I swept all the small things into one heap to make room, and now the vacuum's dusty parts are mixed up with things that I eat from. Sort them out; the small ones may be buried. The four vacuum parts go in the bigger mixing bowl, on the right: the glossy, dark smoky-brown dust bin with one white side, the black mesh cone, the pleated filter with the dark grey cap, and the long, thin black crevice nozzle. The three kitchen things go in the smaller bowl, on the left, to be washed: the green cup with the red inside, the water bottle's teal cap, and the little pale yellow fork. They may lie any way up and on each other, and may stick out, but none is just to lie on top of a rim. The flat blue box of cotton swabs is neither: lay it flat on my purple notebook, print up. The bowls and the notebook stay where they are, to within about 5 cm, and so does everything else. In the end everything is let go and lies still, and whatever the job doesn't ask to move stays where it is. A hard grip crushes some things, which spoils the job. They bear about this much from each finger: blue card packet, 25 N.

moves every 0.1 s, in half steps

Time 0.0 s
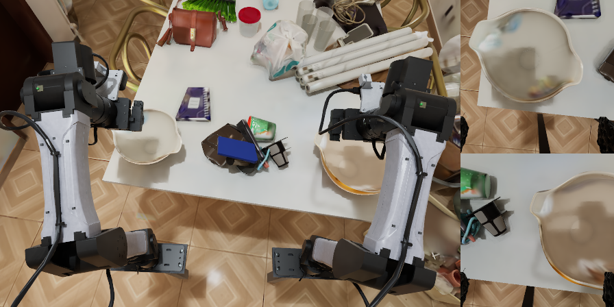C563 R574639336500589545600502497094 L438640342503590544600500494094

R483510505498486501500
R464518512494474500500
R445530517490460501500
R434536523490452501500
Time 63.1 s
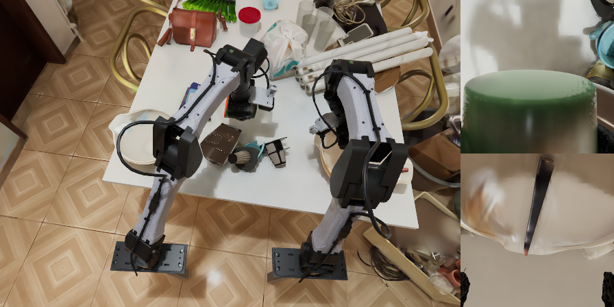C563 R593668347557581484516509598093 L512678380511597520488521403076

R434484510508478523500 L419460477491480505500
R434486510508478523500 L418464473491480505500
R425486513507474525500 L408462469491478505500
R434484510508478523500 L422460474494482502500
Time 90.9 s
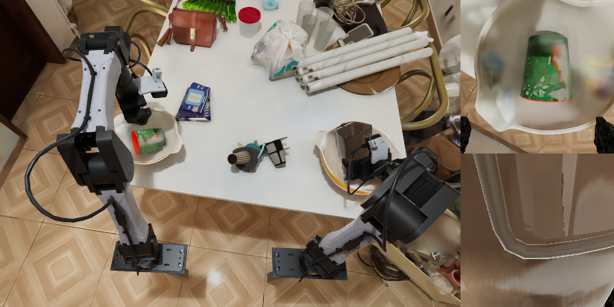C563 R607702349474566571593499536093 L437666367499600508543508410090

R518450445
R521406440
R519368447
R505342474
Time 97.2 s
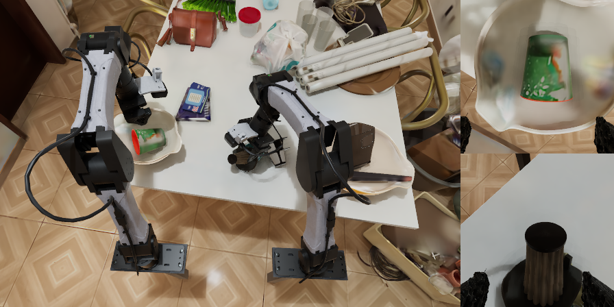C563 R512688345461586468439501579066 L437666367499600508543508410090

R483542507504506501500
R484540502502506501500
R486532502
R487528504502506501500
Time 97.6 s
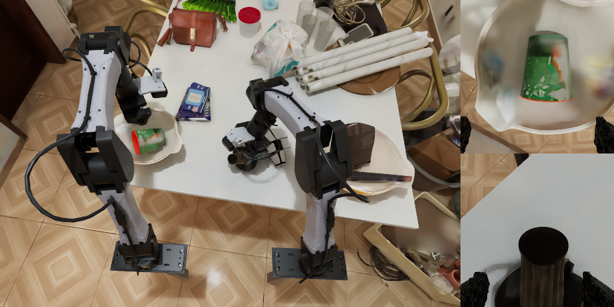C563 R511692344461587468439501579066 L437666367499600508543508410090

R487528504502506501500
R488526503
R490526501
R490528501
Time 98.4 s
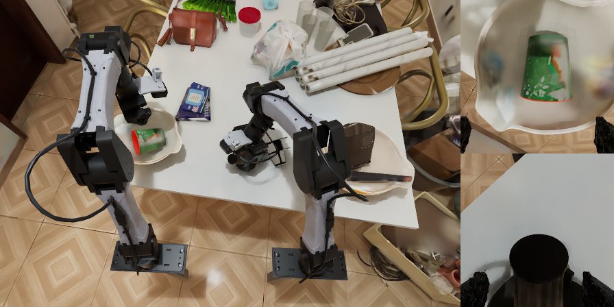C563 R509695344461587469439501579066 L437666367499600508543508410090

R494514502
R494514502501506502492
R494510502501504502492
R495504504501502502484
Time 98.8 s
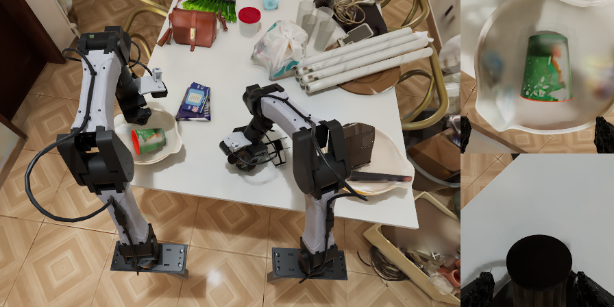C563 R509697344461587470440501580056 L437666367499600508543508410090

R495498504501502502484
R496498501499500502484
R498498499499500502484
R498498499499500502484
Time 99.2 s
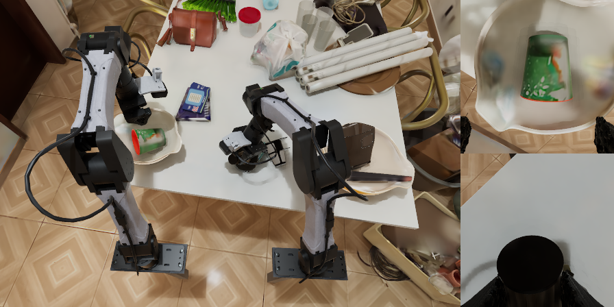C563 R509697344461587470441501581038 L437666367499600508543508410090

R498498499499500502484
R498498499499500502492
R500498500500500500492
R500500500500500500492
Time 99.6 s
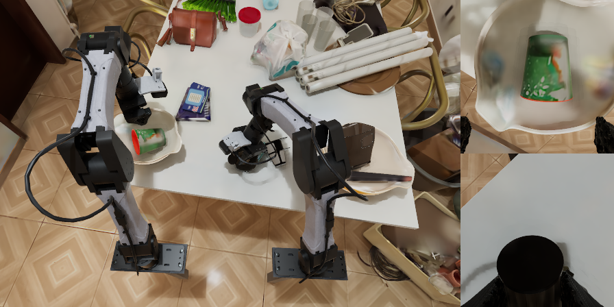C563 R508697344460587470441500581038 L437666367499600508543508410090

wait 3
R487476489
R471450479
R474452480
R482424486
R496400493
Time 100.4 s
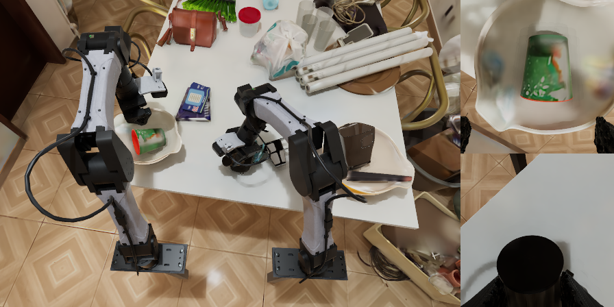C563 R504694342461587469439501579038 L437666367499600508543508410090

R500384494
R507376488503504503490
R516378481503506503490
R521378478504508505490
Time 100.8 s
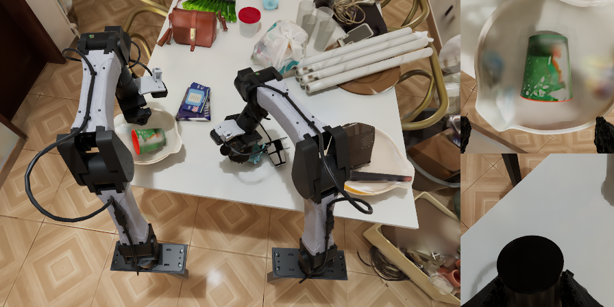C563 R502681343459587472440497580038 L437666367499600508543508410090

R519404480501508504490
R534422482499520502490 L529508492506492498492
R547438483494530502490 L555516483509482495492
R550446486494532500490 L566518477513478494483
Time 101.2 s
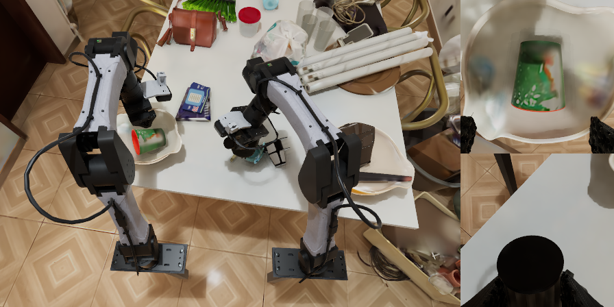C563 R506669343455586478447494585038 L441670365500600506546505411080

R552458484491534498490 L577502479521474494483
R549472480486532495490 L577492485529468492483
R550484480484534494490 L581498484528464490483
R552486484484536494490 L583504483527462486483
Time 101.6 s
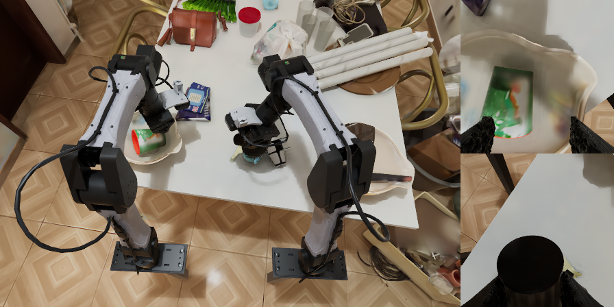C563 R513667343453586481461500592038 L454672359502599512555509417053

R553484483484538496490 L581508486526460482483
R550482484486536495490 L580508488526460480487
R550480484487536497490 L582506490525460478493
R550482484487536497490 L584504489524460475500
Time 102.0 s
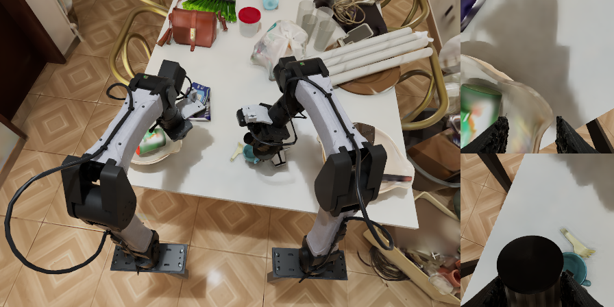C563 R520667343452586483476506597038 L466676355505598518566511426037

R550484484487536497490 L582504490524460475500
R550484484487536497490 L580504490522462473500
R548484485489536499490 L582506490521462471500
R548484485489536499490 L582508490521464471500
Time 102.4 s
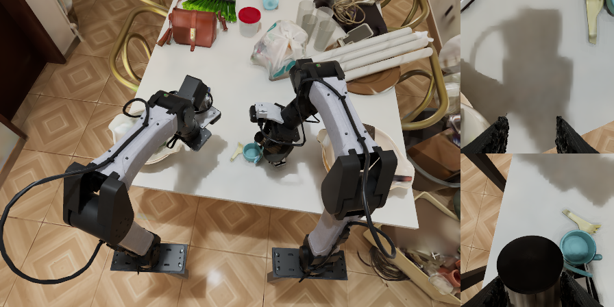C563 R528667343450586487496513599038 L481680350512596525578506438037

R548484485490538501490 L580514490520468474500
R546482487492538500490 L579516493518472476500
R544484488492536500490 L578520495516474477500
R531484491496526501490 L553508504516478481500
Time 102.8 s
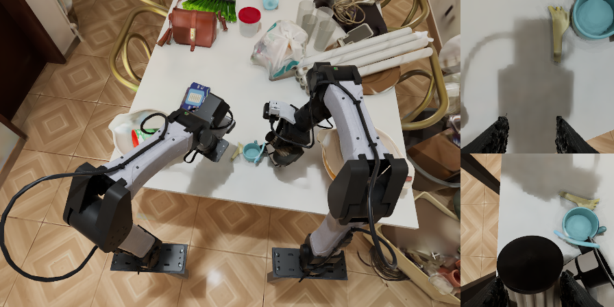C563 R535666342449585491512518598038 L492685346517595528583502444037

R537486492496530501490 L551516505515482486500
R547488491494538502490 L552528502514486490500
R544488494496534501490 L544530500511490495500
R549486497496538501490 L528524505507492496500
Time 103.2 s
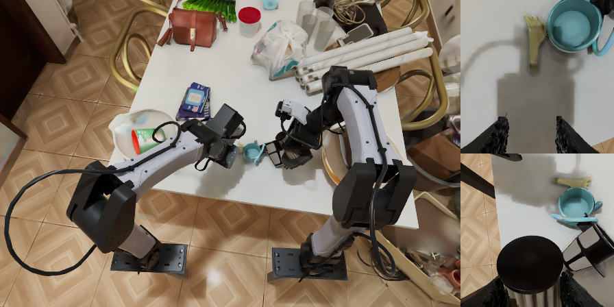C563 R542666342447585496530523593038 L501689343520593531585499448037

R551486498497542503490 L508514512508490498500
R562488497495548504490 L499508513508492498500
R568486500494552502490 L499508511508494498500
R567486502496552501490 L496508509506494498500
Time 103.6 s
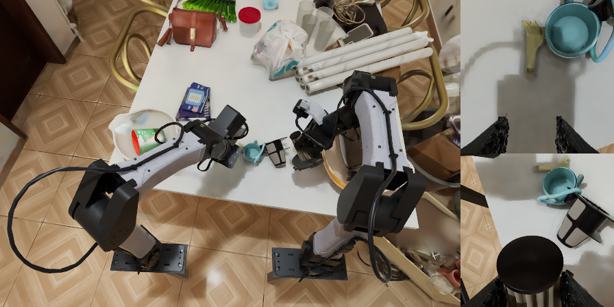C563 R552666341446584504551529581038 L502689344520592533586499449037

R565488503495552504490 L498508507506496500500
R566490500495552504490 L498504507504496499500
R567490502495552504490 L500500506
R565490503495552504490 L499500504
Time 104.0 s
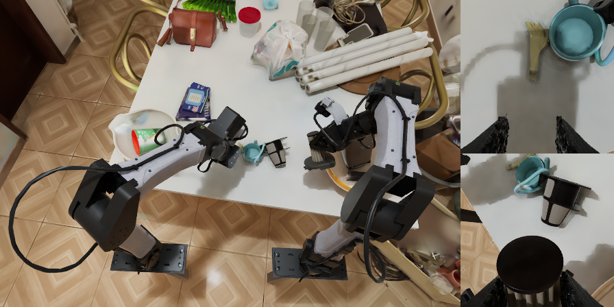C563 R562666341446584512568534565038 L502690345520592535587500451037

R565488503497552505490
R567488502497552505490
R567488502497554505490
R567488502495554505490
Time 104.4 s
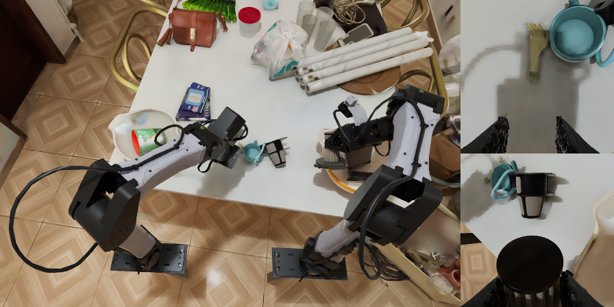C563 R573666341448583522581540543038 L502690345520592535587500451037

R567488502495552505490
R569488504495552505490
R572488507497552505490
R575488510498554507490
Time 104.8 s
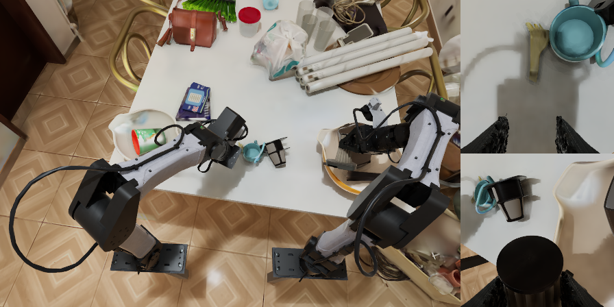C563 R584666340452582531588545514038 L502690345520592535587500451037

R577490514498554507490
R579494515498554507490
R581496517498554507490
R571524518499544504490
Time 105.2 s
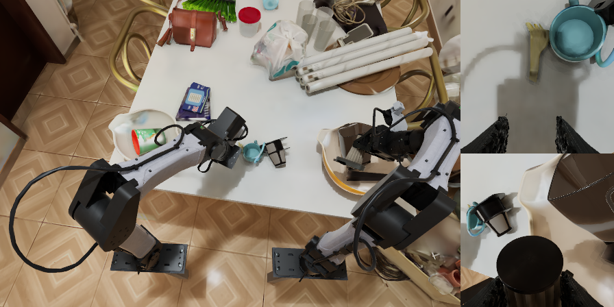C563 R593666340457581539586550491038 L502690345520592535587500451037

R557544517502534501490
R542558515502524501490
R532554512502516499490
R531542514505512496490
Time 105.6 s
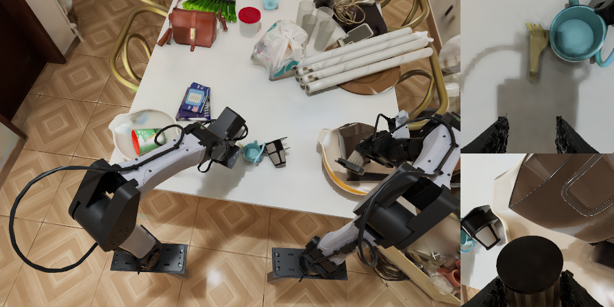C563 R598674340460581543582552478038 L502690345520592535587500451037

R527536513507508494490
R522534511505506496490
R519530509505504496490
R519526509505504495490
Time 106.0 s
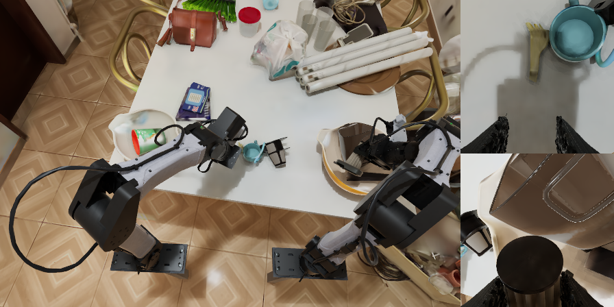C563 R599679341461581544582552477038 L502690345520592535587500451037

R517524508505502495490
R516524506503502497490
R516524506
R514522505
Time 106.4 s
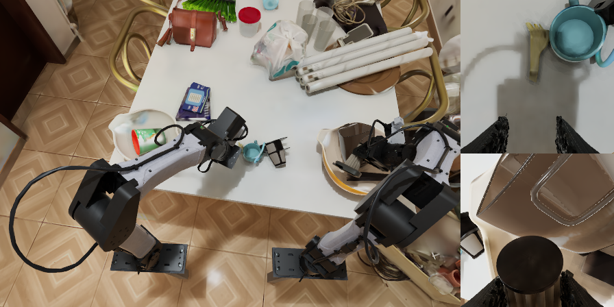C563 R599682341461581544582552477038 L502690345520592535587500451037

R514516505
R514510505505502495490
R514508505505502495490
R513506503
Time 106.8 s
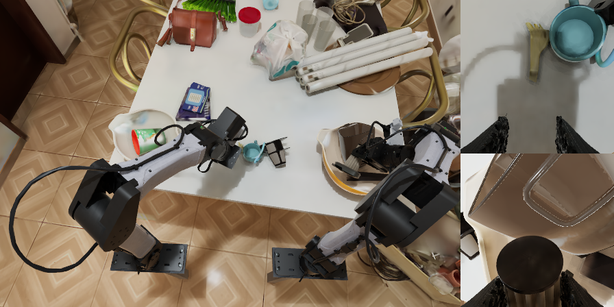C563 R599683341461581544582552477038 L502690345520592535587500451037

R513504503
R511502503
R507502502
hold
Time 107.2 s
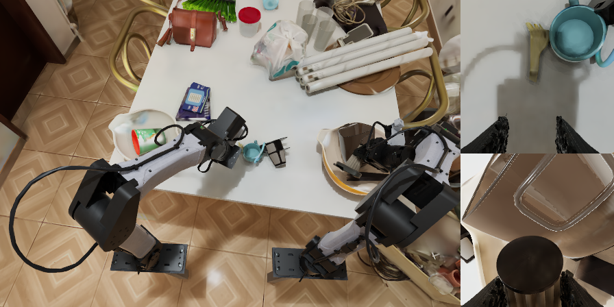C563 R601684341463581546583551477038 L502690345520592535587500451037

hold
hold
R499506498
R499510498
R499514498
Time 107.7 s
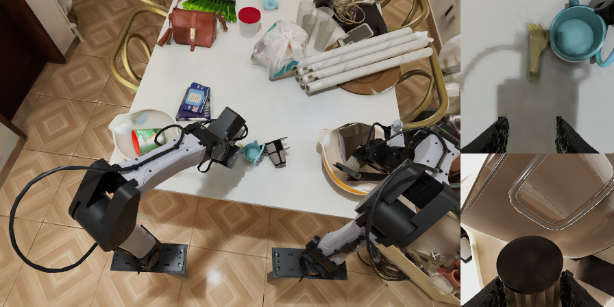C563 R600685341463581545583551477038 L502690345520592535587500451037

R501514502
R501516502
R502516501
R501518502
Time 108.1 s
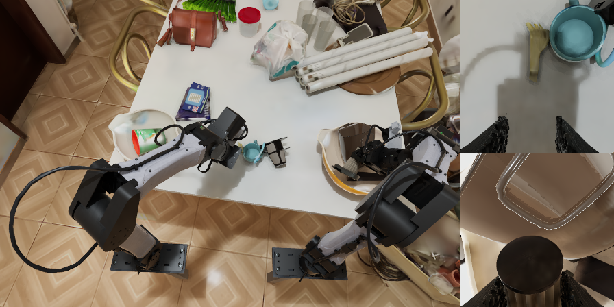C563 R600687341463581546583551477038 L502690345520592535587500451037

R501518502
R501518502
R501520504
R503522503
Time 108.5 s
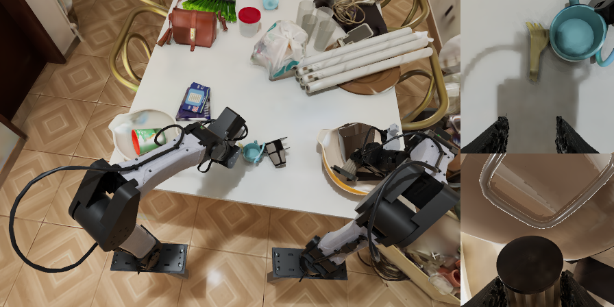C563 R600689341463581546583551477038 L502690345520592535587500451037

R503522503
R500500500
R500500500
hold
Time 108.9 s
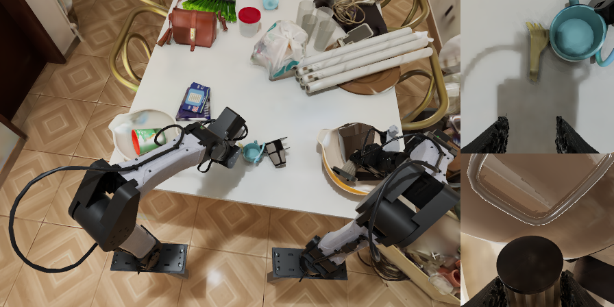C563 R600690340463581546582551476038 L502690345520592535587500451037

hold
R501498502500500500520
R501498502500500500520
R501498502500500500514
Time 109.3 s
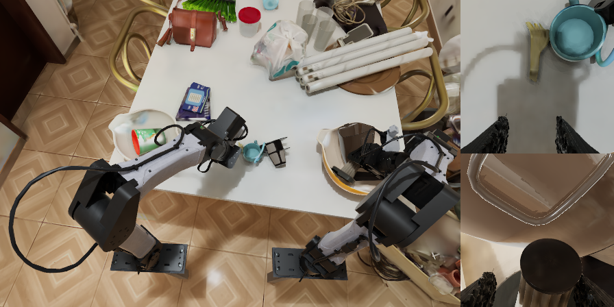C563 R600690340463581546582551476056 L502690345520592535587500451037

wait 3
R503498503
R503498503
R503498503
R503498503
R503498503
R503498503
hold
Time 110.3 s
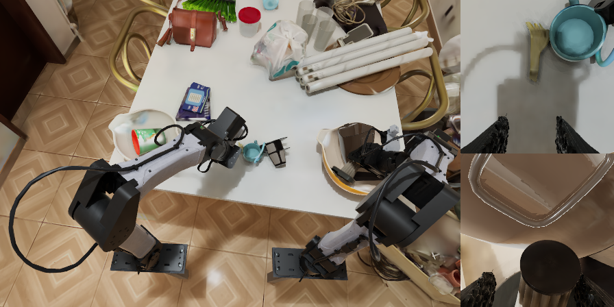C563 R600690341463581546582551476056 L502690345520592535587500451037

hold
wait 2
R509478487 L508526512502502501500
R516454477 L513552523502504501500
R519446470 L517566531502506501500
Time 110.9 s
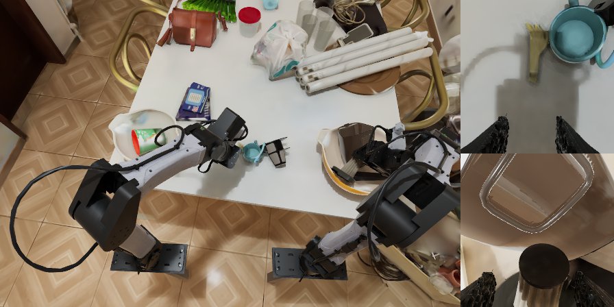C563 R604686341466581548583550476056 L502692346520591535587500451037

R504432468 L518582536501506502500
R485424469495496505500 L521586538
R478418473494496508500 L523578537
R476420473494496508500 L522566533504504499500
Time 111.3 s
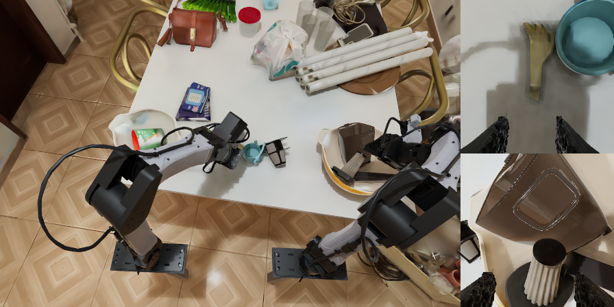C563 R607674340467580549584549477056 L504702349519592534586501450037

R474428472494496508500 L519554530504504499500
R472440473494498508500 L515544525
R472460473492498508500 L509538518
R474478474492498508500 L509538516
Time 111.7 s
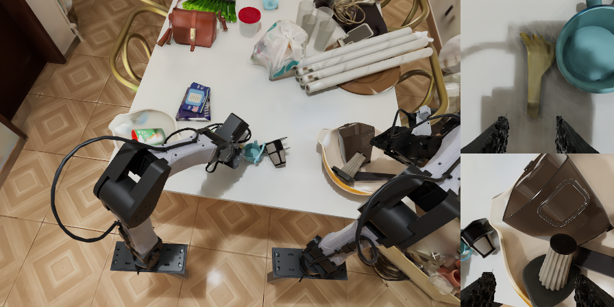C563 R607666340466580549584549477056 L505705351520591535586501449037

R479488477494498508500 L508542514
R482492480495498505500 L508548514
R484492481 L508550514
R487492483 L506542513
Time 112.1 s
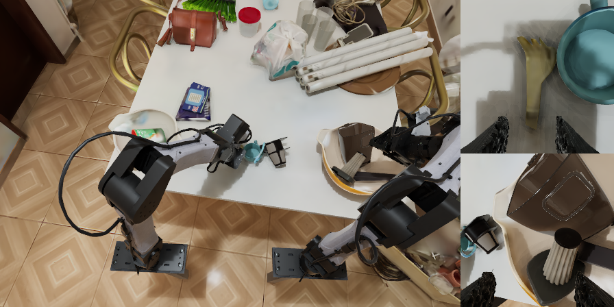C563 R605666338464581547583551476056 L506708353520591536586501449037

R487492485 L506540513
R491492490 L506540513
R494492493 L505540511
R497492497 L505542511
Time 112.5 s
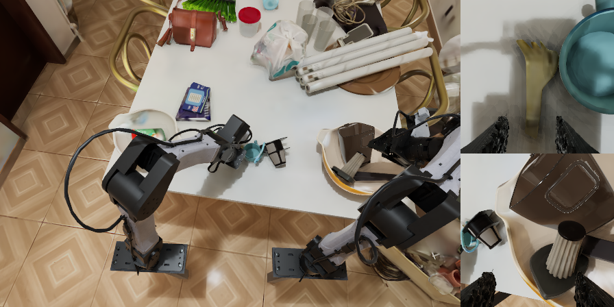C563 R604666337462581546582552476056 L507710354520591536586501449037

R498494499 L505544511
L505542511
L505538509
L504532507
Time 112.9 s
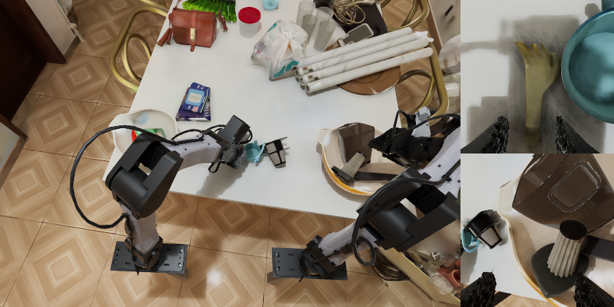C563 R604664337463581546583551477056 L507712354520591536586501449037

L504528507
L504530505
L501526504
L501514502
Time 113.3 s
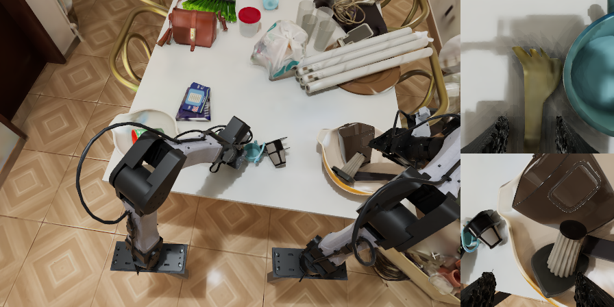C563 R604664337463581546583551477056 L508714356520591536586501449037

L499512498
L496512495
L496512493
L496512493
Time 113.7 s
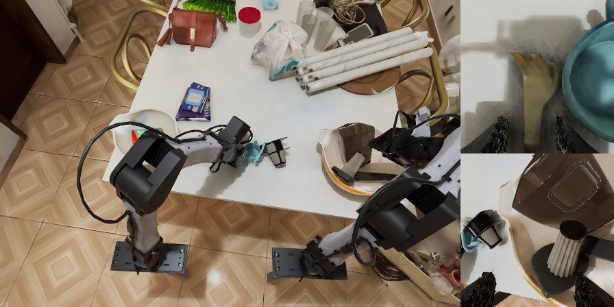C563 R604664337463581546583551477056 L508714356521591537586501449037

L497504497499500502500
L498496501501500502500
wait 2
L498496501501500502494
L498496501500500500494
L498496501500500500488
L498496501500500500488
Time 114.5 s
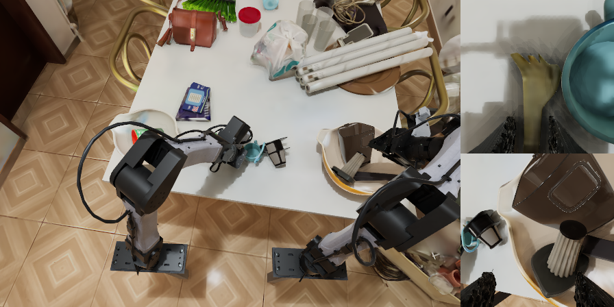C563 R604664337463581546583551477056 L508714356521590537585501448024

L498496501501500502488
L499496498500500500489
L499498498500500500489
L499498498500500500494
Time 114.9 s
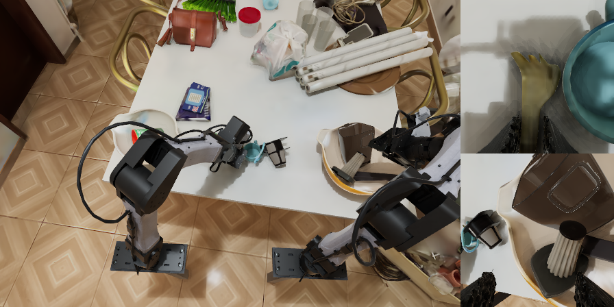C563 R604665337463581546583551477056 L508714356521590537585501448020

L499496498500500500494
L499498498500500500494
L499498498500500500504
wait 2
R480506501496490493509 L495468495
R457510504494480487509 L488438493
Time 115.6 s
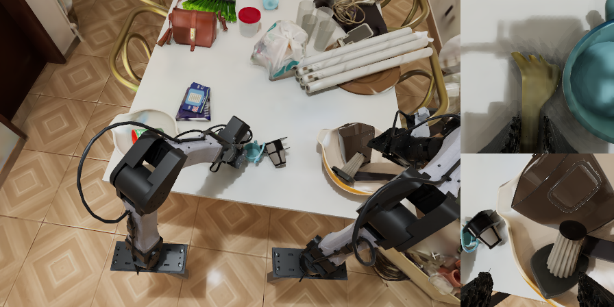C563 R603666337462581545583551478063 L508713356520591536585502448020

R463508502494482485505 L488438495
R459504501497478480500 L495414504
R462506498497476474500 L502394514507498496500
R462510498495476474500 L507388517509500493500
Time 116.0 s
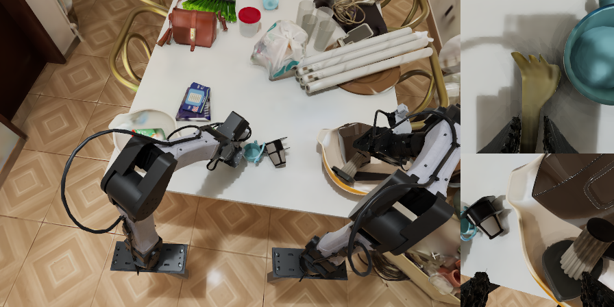C563 R595667338462583540587547485065 L505708353518593533585502448020

R459510501497474474500 L506378515509500493500
R465512501498474471500 L503378512507500494500
R463514500498474471500 L502378508505500496500
R480508501499480475500 L500402506505500496500
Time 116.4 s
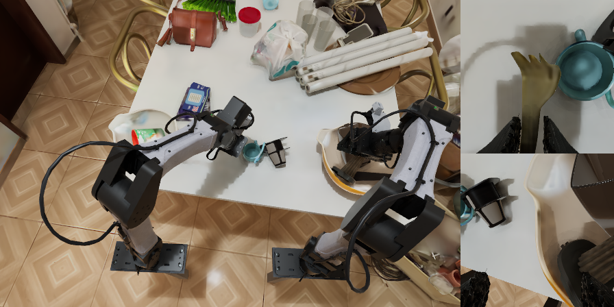C563 R585669338465588532593538498065 L506692356519592535586502448019

R480506501501480475500 L493402504503494495500
R474508505503478472500 L487398504500490494500
R464512504502476470500 L486382508500486492500
R448512508505470467500 L472396512496474487500
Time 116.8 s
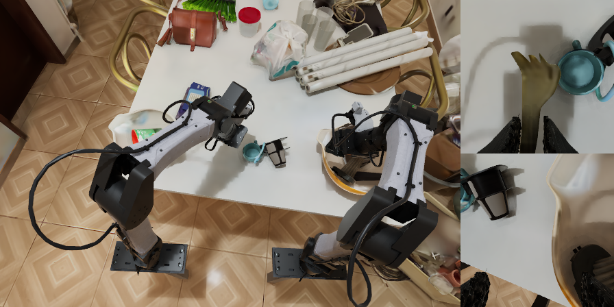C563 R577671339469591528595529511065 L505681357518592535587502451019

R444514509509468464500 L459420509489464482500
R441518512510468462500 L448450506484456481500
R442518516512470461500 L450462508484454480500
R466512520512482468500 L471464506489464482500
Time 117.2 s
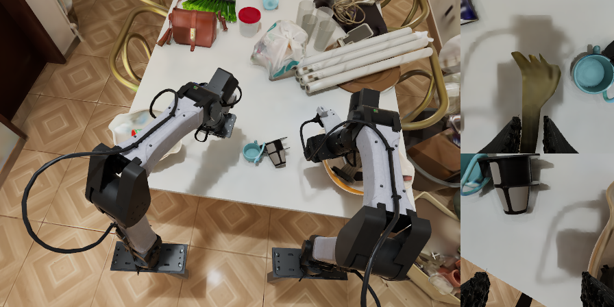C563 R563674338476594525593515533065 L496677359515594529595494469019

R469518521511490474500 L480464510493468481500
R465526524513496478500 L483464513493468483500
R453534524513496480500 L477468515493466483500
R447538525512500484500 L470470519491460482500
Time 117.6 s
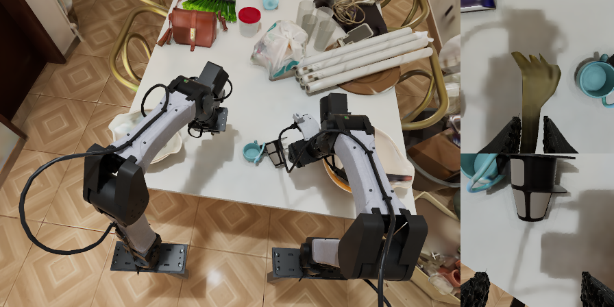C563 R554680339480595524591508541065 L492675360516595527598489482019

R451538532513506488500 L464478520486456481500
R474524532514510490500 L475480515489464484500
R496508530512512492500 L476484517487462485500
R512498528510512493500 L473490516485460483500
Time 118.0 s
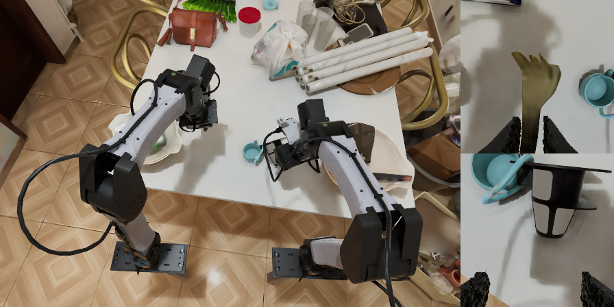C563 R546685340482595526590506543065 L485674362517596524598482504019

R515498523508508492500 L464492520483454482500
R514498519506506492500 L456492522481450483500
R513500517506506492500 L458490520481448483500
R510500514505504495500 L462490519480448481500
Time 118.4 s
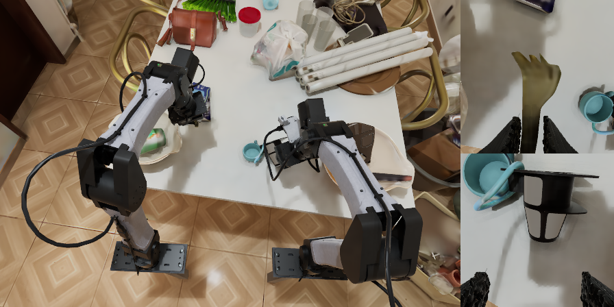C563 R547685341484594529591503541065 L477674365517596520593477529019

R507500510 L461492517480448481500
R504502505 L461492517480448481500
L461492517481448483500
L463492516481450483500
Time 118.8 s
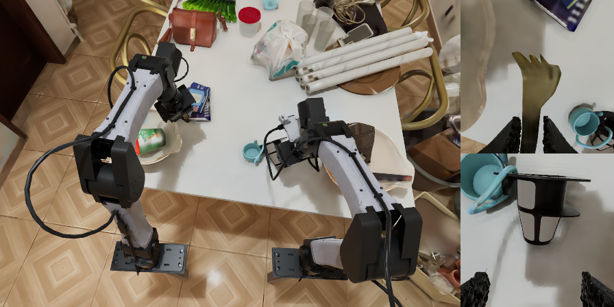C563 R547685342486594530592501540065 L469673368520597517581474553019

L463492516480448481500
L461494515478448481500
L461494515478448481500
L461494515478448481500
